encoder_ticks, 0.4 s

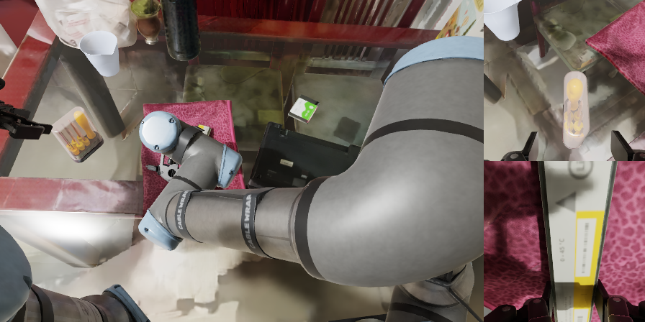R joints -34 -119 -109 -35 62 -105, 548 48 27, 45 -17 -88, 35 94 0, 41. L joints -49 -90 -122 -51 56 77, 537 393 183, 45 -36 -82, -63 -78 -1, 70. Camera 67 14 762, 50 -10 -86, -11 -99 6
1660,692,811,1649,2752,851,41,1490,1018,665,1471,2682,2929,70

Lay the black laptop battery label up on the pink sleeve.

1660,699,811,1642,2753,851,70,1490,1018,665,1471,2682,2929,70
